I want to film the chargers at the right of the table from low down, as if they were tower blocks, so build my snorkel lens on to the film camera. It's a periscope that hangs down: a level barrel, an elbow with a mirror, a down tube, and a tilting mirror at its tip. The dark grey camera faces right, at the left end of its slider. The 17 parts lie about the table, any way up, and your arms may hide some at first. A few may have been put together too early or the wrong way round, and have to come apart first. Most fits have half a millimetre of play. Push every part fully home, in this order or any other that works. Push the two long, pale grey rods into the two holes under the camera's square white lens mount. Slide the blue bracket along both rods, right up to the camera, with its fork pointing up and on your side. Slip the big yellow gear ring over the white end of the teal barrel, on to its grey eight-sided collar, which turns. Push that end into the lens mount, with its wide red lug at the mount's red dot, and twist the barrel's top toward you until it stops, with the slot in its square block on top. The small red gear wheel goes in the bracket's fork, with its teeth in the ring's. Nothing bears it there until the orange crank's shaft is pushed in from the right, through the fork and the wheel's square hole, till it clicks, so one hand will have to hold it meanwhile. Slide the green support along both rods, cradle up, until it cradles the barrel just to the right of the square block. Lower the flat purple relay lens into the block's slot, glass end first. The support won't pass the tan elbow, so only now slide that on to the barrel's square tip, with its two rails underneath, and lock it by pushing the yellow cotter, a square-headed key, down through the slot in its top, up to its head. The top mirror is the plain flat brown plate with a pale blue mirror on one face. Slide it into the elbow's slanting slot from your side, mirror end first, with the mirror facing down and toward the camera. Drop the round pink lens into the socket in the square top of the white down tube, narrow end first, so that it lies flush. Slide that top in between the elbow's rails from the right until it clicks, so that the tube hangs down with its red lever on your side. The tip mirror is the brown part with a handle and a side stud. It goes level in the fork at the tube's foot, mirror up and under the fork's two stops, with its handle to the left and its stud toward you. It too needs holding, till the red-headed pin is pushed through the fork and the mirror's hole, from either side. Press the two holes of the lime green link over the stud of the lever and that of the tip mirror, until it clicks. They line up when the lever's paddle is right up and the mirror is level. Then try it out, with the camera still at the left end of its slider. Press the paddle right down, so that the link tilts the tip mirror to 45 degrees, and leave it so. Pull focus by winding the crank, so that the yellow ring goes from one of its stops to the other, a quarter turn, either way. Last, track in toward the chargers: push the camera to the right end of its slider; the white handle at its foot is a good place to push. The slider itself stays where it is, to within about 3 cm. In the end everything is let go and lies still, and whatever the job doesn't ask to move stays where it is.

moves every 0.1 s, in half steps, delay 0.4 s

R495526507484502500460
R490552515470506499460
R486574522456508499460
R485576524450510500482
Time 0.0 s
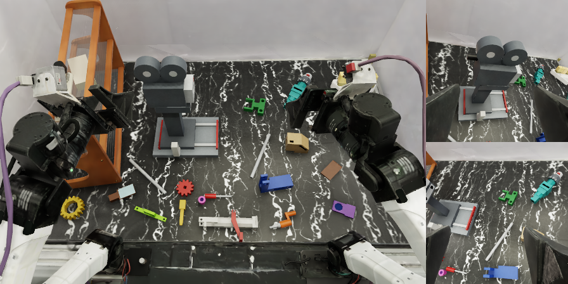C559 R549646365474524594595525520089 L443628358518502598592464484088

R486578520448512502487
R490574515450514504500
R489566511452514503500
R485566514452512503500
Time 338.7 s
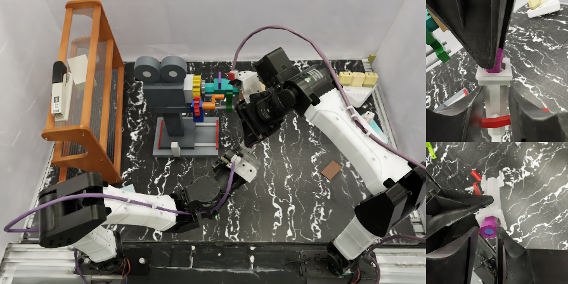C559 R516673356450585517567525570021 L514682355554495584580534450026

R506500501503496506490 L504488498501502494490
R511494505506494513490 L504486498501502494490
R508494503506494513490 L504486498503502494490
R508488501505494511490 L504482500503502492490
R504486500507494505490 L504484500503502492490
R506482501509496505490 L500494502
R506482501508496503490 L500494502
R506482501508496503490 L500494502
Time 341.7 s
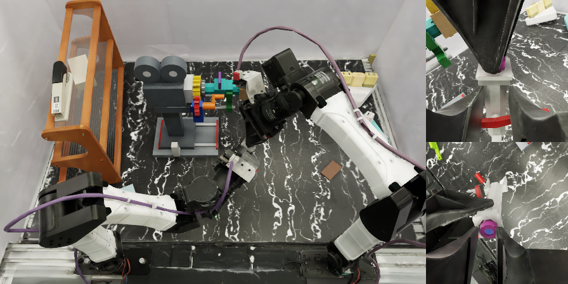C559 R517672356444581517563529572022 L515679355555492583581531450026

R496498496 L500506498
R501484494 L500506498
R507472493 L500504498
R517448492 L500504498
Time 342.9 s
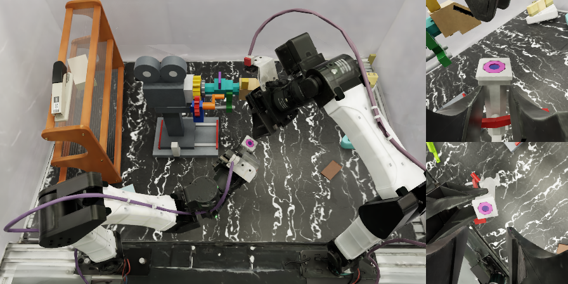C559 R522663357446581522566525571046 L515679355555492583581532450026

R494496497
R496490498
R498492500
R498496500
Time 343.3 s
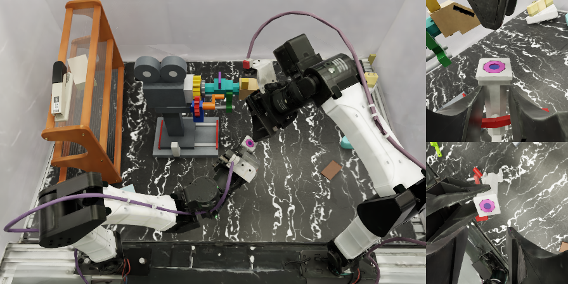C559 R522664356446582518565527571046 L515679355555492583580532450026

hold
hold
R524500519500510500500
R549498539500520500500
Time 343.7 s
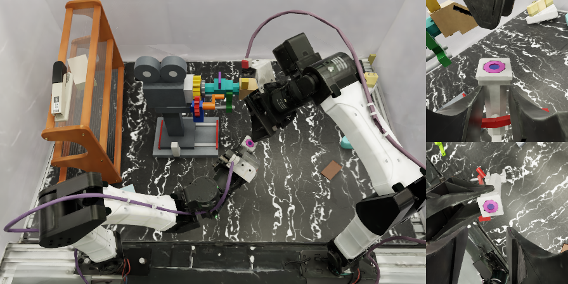C559 R521663356444581517563528572046 L515679355555492583580532450026

R568496553500526500500
R573496558500528498500 L494502519501494494490
R569498557500526498500 L490502537505486487490
R567502555498526498500 L486502554508478481490
R571504554496528498500 L496512569507474477490
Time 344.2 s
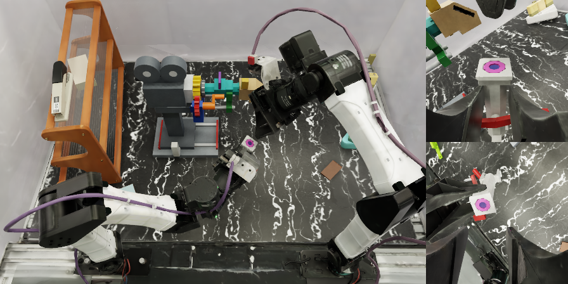C559 R525663359445581520567529568046 L515679355555492583580532450026

R571502554496528498500 L507512578507472475490
R571500554498528500500 L517498579507472469490
R571500554498528500500 L533482579508474465490
R570500552498528500500 L541478576508474463490
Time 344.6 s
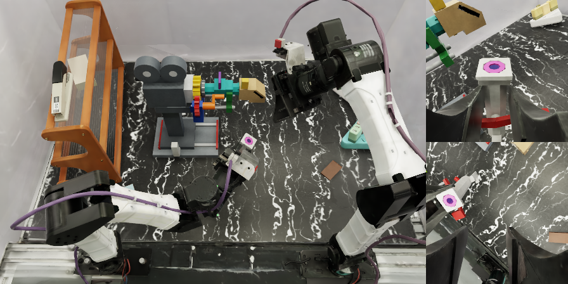C559 R537662369450581529578528556046 L515681358551490586584530454026

R571500554498528500500 L545488575506474465490
R546502537496520500500 L544498571503476470490
R522504518496512498500 L540504568501478474490
R502504502496506498500 L535502564502478478490
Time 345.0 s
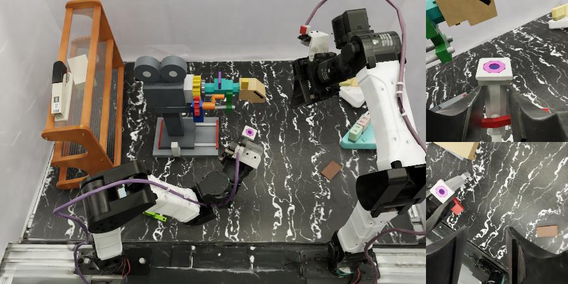C559 R550662378455581536586528543046 L517686368538485591591524466026

R498502496 L535502560502480478490
R498502496 L533502559502480482490
L531504557500482484490
L528502555500482486490
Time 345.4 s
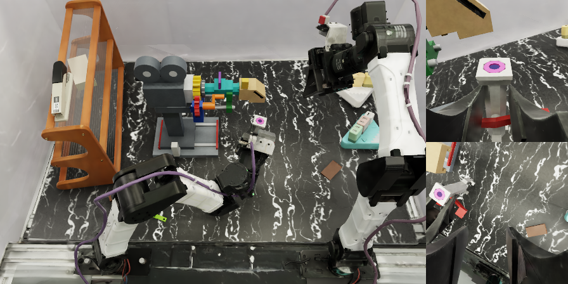C559 R558662385458581541589528535046 L525686377526480594596514476026

L526500553501482490490
L524498550501482494490
L519500546500484498490
L512504539498486502490
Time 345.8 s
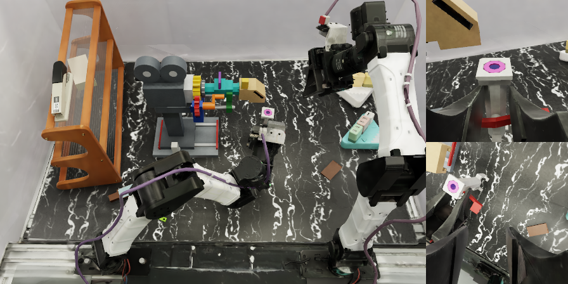C559 R557662385458582540590529534046 L532686383516477596599506485026

L506502534499488506490
L503502528499490508490
L503500526499492508490
L503500526499492508490
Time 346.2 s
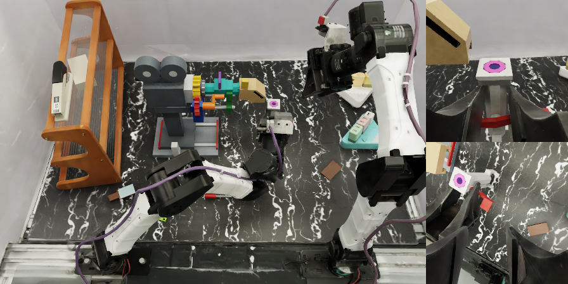C559 R557662385460582540590528533046 L536683388508475597600498492026

L505500526499494508490
L505500528499494508490
L505506526499494508490
L503512524499496508490
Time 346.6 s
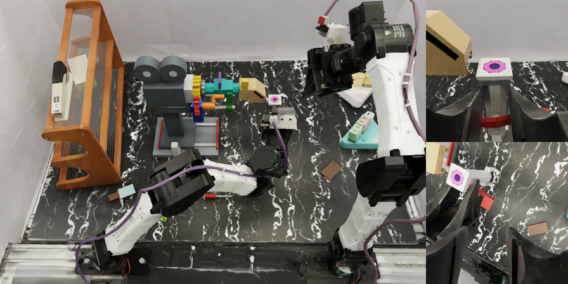C559 R557662385460582540590528533046 L536680390503475597600497496026

L502518522499496508490
L502520522499498508490
L502520522499498508490
L504518522499498508490
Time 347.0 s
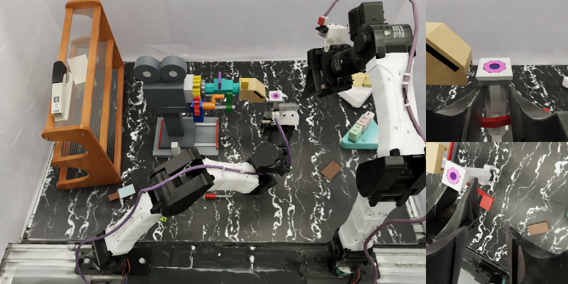C559 R557663384460582540590528533046 L536677390501475597600496498026

L504516518499498508490
L505508511
L504500504
L506492499
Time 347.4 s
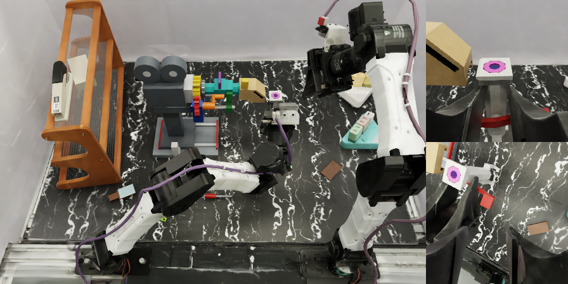C559 R557663384460582540590528533046 L536678391501475597600497499026

L504492498
L504492498
L504494498
L504494498
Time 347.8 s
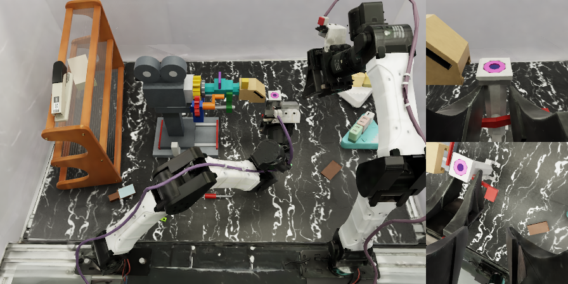C559 R557663384460582540590528533046 L536680393500476597600501500026

L502496498
L502496498
L502496498
L500496498
hold
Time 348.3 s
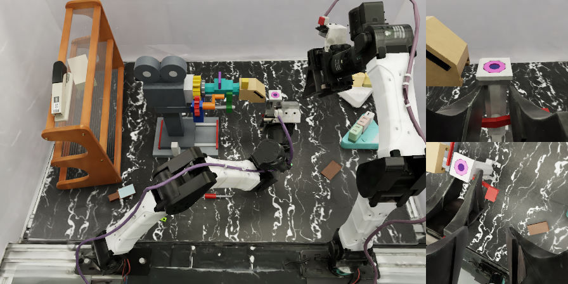C559 R557662384460582540590528533046 L536680393500476597600501500026

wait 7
L494498499
L488498499500500502490
L482500500
L480500498
L480496498
L482484500
L484476502
L484476502
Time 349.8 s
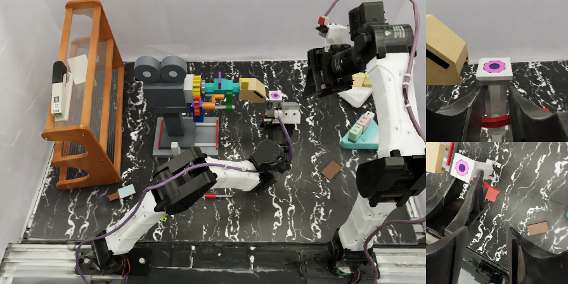C559 R557662384460582540590528533046 L536681393502476597600502499026

L484478502
L484480502
L486482502
L492486501
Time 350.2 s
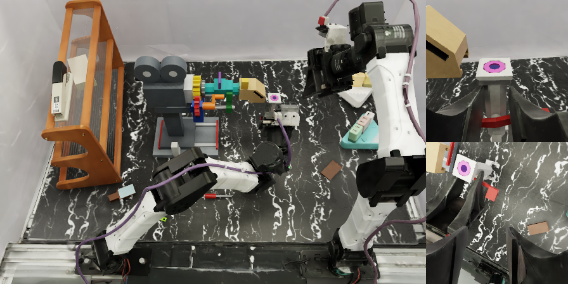C559 R557662384460582540590528533046 L536683393502476597600504499026

hold
L502506500
L502510500
L502510500
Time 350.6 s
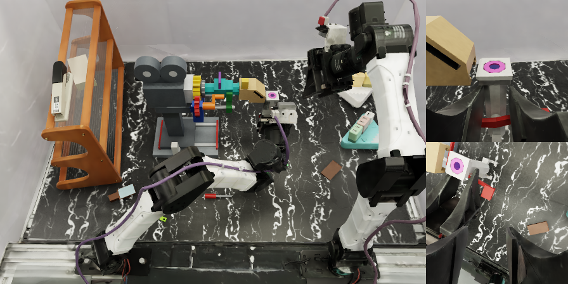C559 R557662384460582540590528533046 L534680393501475597600502499026

L502510500
L502508500
L504506500
L504506500
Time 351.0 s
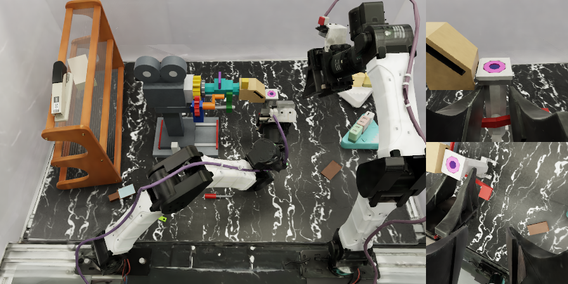C559 R557662384460582540590528533046 L534679393501475597600501499026

L502506500
L502506500
L502506500
L502506500
L502506500
L502506500
L502506500
L502506500
L502506500
L502506500500500504490
L500508502
L500508502
L500508502
L502508502
L500508502
L500508502
L500508500
L500508502
L500504500
hold
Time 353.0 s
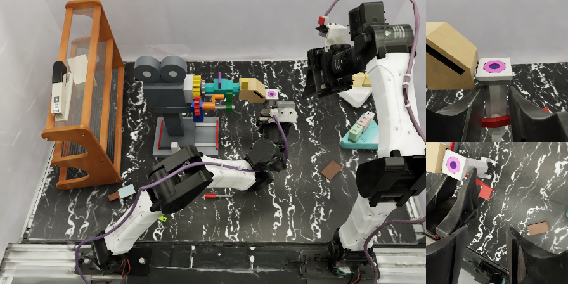C559 R557662384460582540590528533046 L534679393501475597600502499026

hold
L498496500
hold
hold
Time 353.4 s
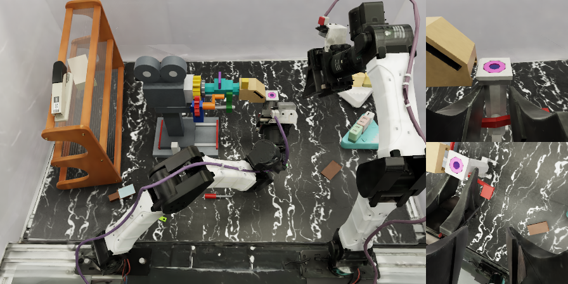C559 R557662384460582540590528533046 L534680393502475597600504499026

hold
L496498500500498498490
L490498501500496496490
L488498501499494494490
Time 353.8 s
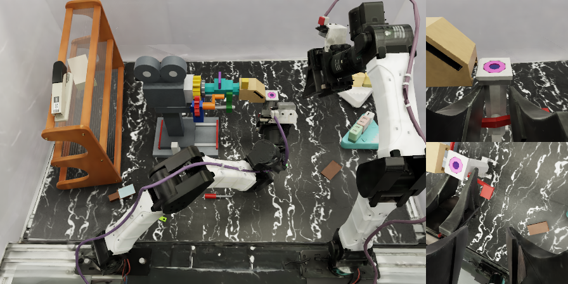C559 R557662384460582540590528533046 L534680393502475597600503499026

L484498502499494492490
L482498502499492492490
L482500502499492492490
L482502502497492494490
L484504504498492496490
L484506504498492498490
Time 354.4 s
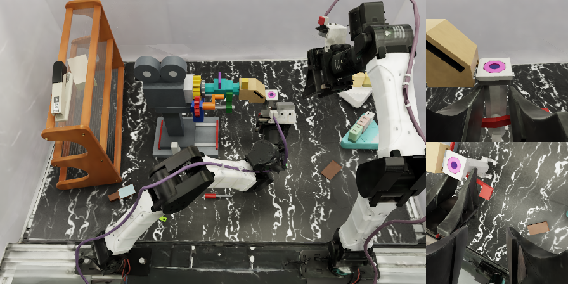C559 R557662384460582540590528533046 L534679393501474597600501499026

L486504504498492498490
L486504504498492496490
L486504504496492496490
L486504504496494496490
L488504503498494498490
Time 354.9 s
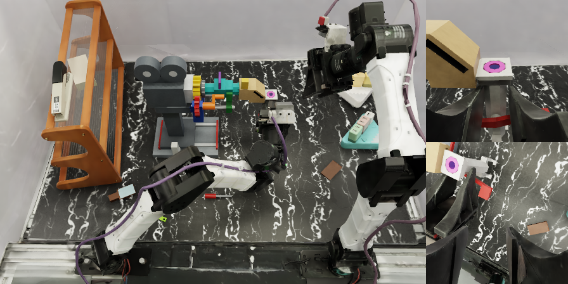C559 R557662384460582540590528533046 L533679393500473596600500500026

L488504503498494498490
L488504503498494498490
L488502503498494498490
L498504500498498500490
L504504500
L510504499498502502490
L516506496500502504490
L518504496
L522504498501504506490
L532500496501508508490
L534502494501510508490
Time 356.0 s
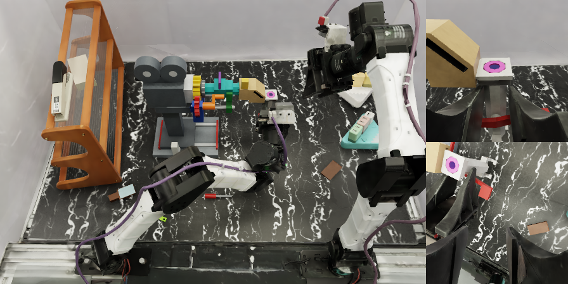C559 R557662384460582540590528533046 L533679393500473596600500500026

L534502494501510510490
L536502494501512510490
L536502494501512510490
L536502494501512510490
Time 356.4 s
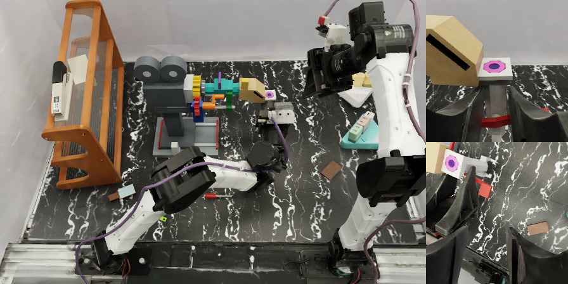C559 R557662384460582540590528533046 L532680393497474597600499503026

L536502494501512510490
L536502494501512510490
L530502495501512510490
L526502495503512508490
L519496494502510504490
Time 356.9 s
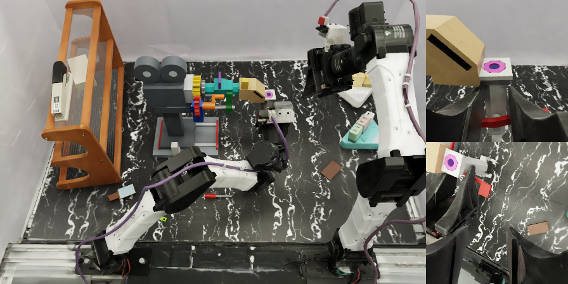C559 R557662384460582540590528533046 L532680394496475597600499504026

L513488492504508498490
L507484493504504496490
L503484494503502494490
L498486498503500494490
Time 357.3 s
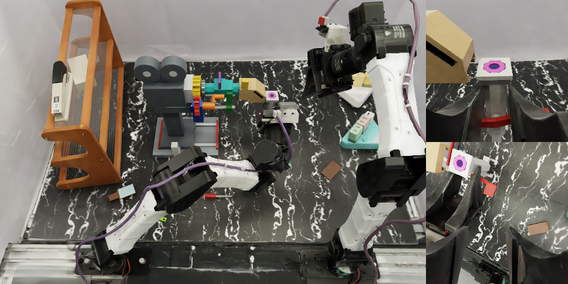C559 R557662384460582540590528533046 L535682394500476597600505502026

L496486500503500494490
L494486501503500494490
L494488501503498494490
L494490501
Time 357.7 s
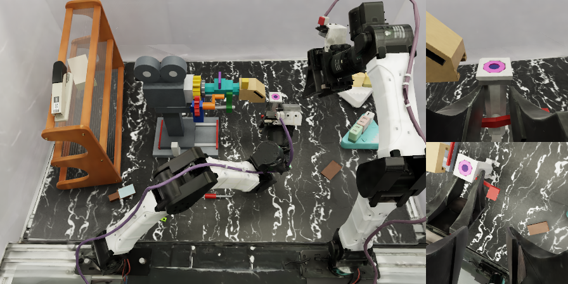C559 R557662384460582540590528533046 L537682393503475597600506499026

L494492501
L496494500
L496498502
L496498502
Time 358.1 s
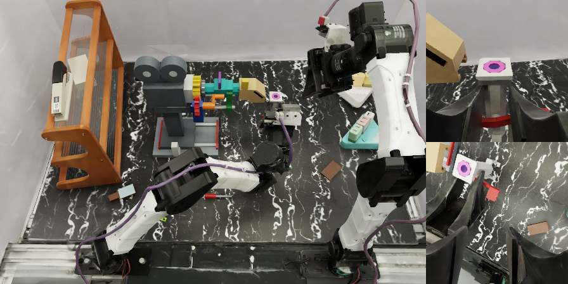C559 R557662384460582540590528533046 L537681393503474597600505498026

hold
hold
L492498503
L486498504498496500490
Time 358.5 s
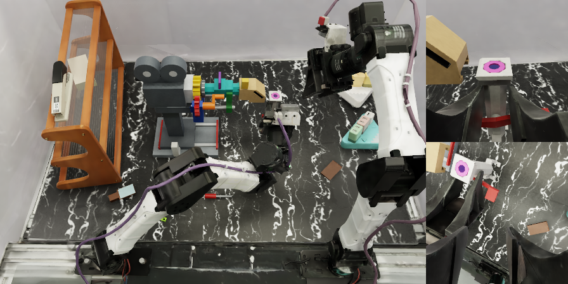C559 R557662384460582540590528533046 L536680393502473596600503498026

L480498504
L476498505496496500490
L478498502
L478498502
L478496502
L480494502
L480494502
L482492504
L490494503
L496502500
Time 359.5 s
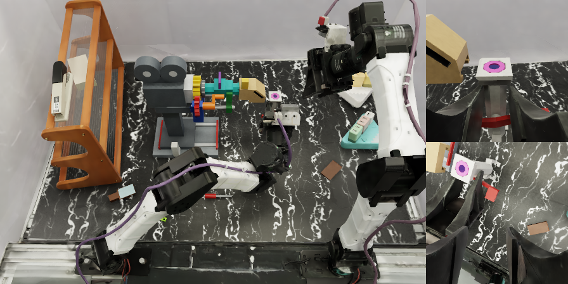C559 R557662384460582540590528533046 L536681393502474596600503498026

L502510500
L504512500
L504508500
L504506500
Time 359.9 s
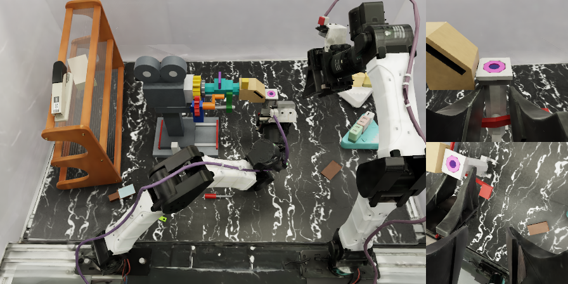C559 R557662384460582540590528533046 L533679394500474597600502500026

L504506500
L504504498
L502504500
L502504500
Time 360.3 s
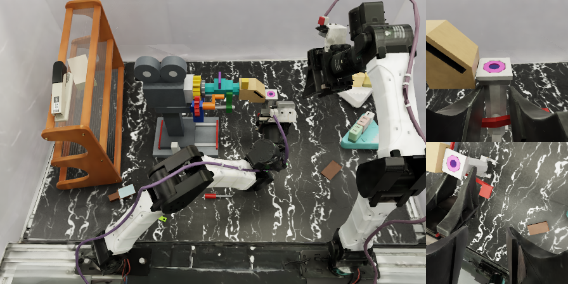C559 R557662384460582540590528533046 L533679394500475597600503500026

L502504500
L502504500
L502504500
L502504500
L502504500
L502504500
L502504500
L502504500
L502504500
L502504500
L504504500
L504504500
L502504500
L502504502
L502504502
L502504502
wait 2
L500492500
L500492500
L500492500
L500492500
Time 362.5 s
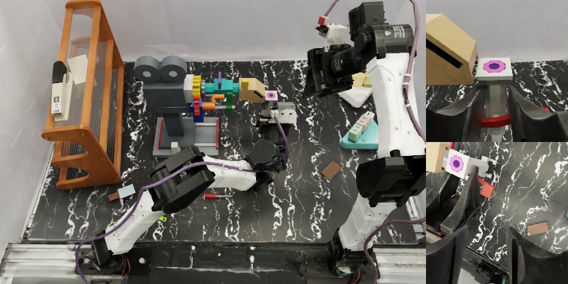C559 R557662384460582540590528533046 L534681394501475597600504500026

L500492500
L500494500
L500494500
L500496500
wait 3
L500496498
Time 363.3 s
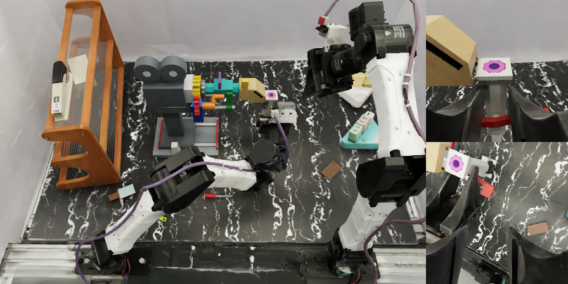C559 R557662384460582540590528533046 L534680394500475597600503500026

L502496498
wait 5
L494500499500498500490
L490498499500496496490
L488498499499494494490
L486500500499492492490
L484500500499492492490
L486500500497492494490
L488502499498494496490
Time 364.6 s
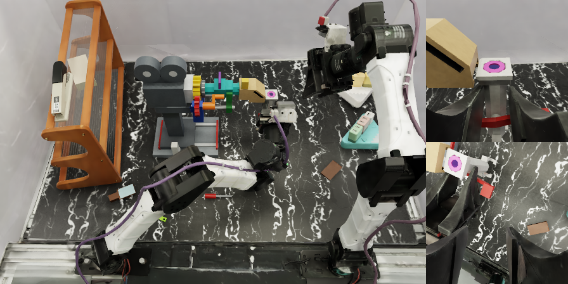C559 R557662384460582540590528533046 L534680394500475597600502501026

L490502499498496496490
L492502501
L492502501
L492502499
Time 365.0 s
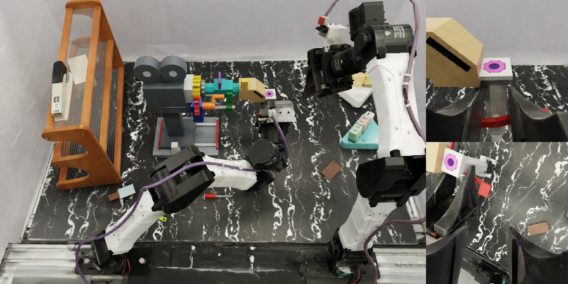C559 R557662384460582540590528533046 L532679394497475597600499503026

L492502499
L494502501
L494500501
hold
hold
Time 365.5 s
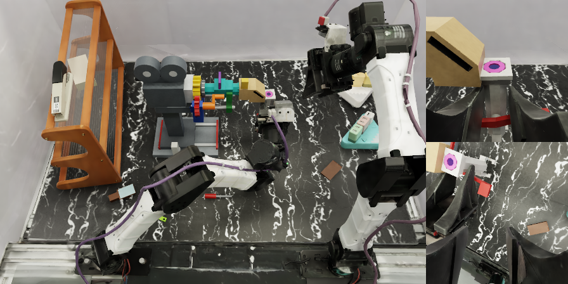C559 R557662384460582540590528533046 L532680394496475597600499504026

L494500499500502502490
L488500501500502504490
L482502502501504508490
L478502502501506510490
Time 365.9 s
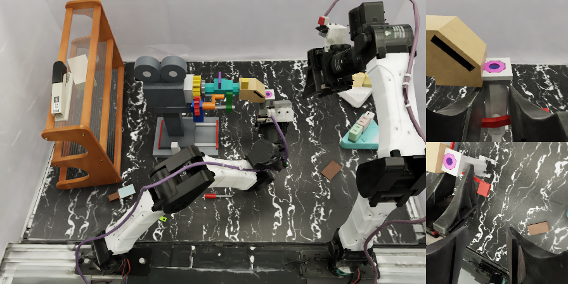C559 R557662384460582540590528533046 L532680394495476597600499504026

L474502505501502508490
L471502507
L471502507
L473500507498496504490
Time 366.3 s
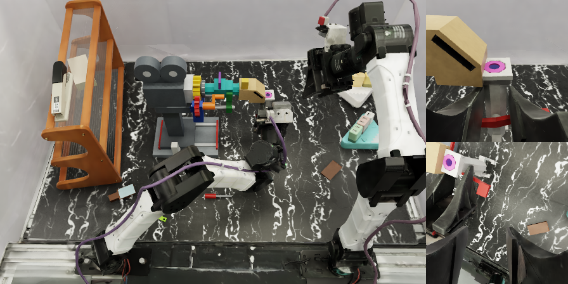C559 R557662384460582540590528533046 L531680393498475597600499502026

L469502508496494502490
L465502510496492500490
L461502510496492500490
L461502510496492500490
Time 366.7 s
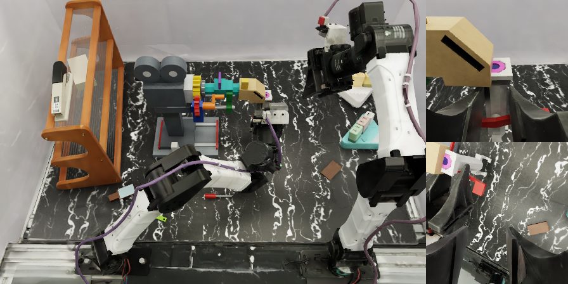C559 R557662384460582540590528533046 L529680393500474596600501500026

L457502511496490500490
L453502511496488498490
L451502514496486498490
L451502514496486498490
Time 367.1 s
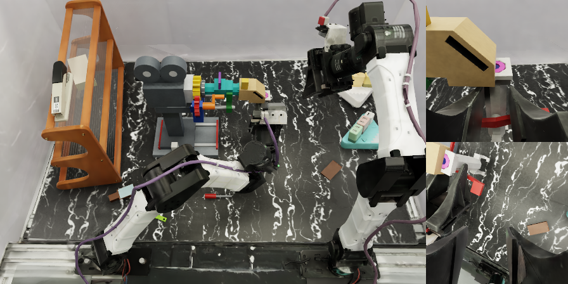C559 R557662384460582540590528533046 L528680393501474596600501499026

L447502512496486498490
L443502512496486498490
L445502512496486498490
L449502512496486496490
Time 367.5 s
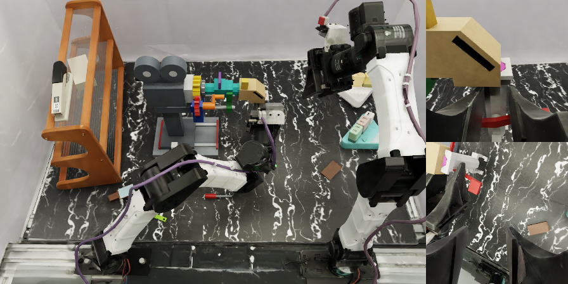C559 R557662384460582540590528533046 L527680393502474596600502499026

L461502510496488496490
L471502507498490498490
L471502507498490498490
L471502507496490498490
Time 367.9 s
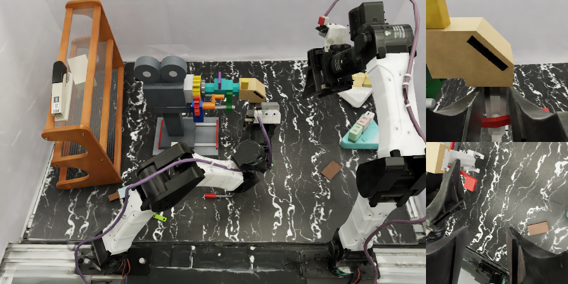C559 R557662384460582540590528533046 L524680394500474597600502500026

L473502507496490498490
L473502507496490498490
L473502507496490498490
L473502507496490498490
L481502506498492500514
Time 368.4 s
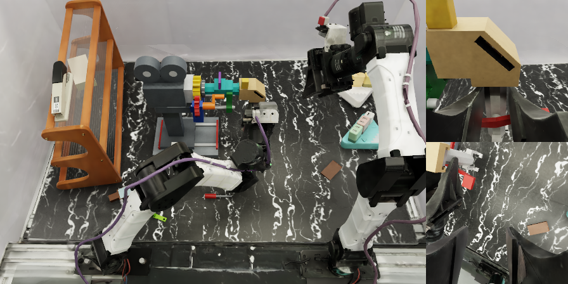C559 R557662384460582540590528533046 L523680394500474597600502500026

L490502503498494500508
L498502498500498500507
L515500494500506504500
L516496480502506504500
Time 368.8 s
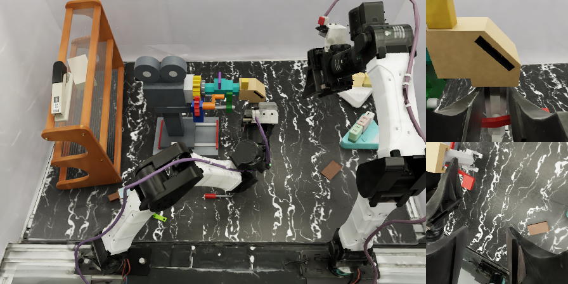C559 R557662384460582540590528533046 L523680394501474597600502500026

L515492468500506504500
L511490458500504504500
L511486454500504504500
L511486454
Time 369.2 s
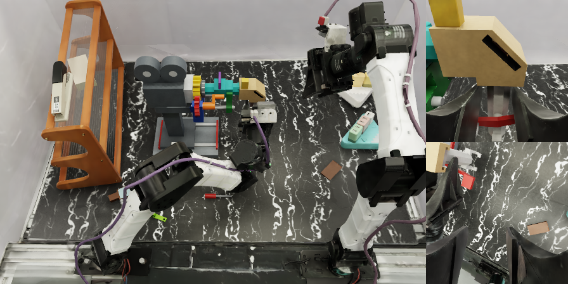C559 R557662384460582540590528533046 L522680394498475597600500502035

L510486461503504506500
L512488466503504508500
L517492468501506510500
L522496467501508512500
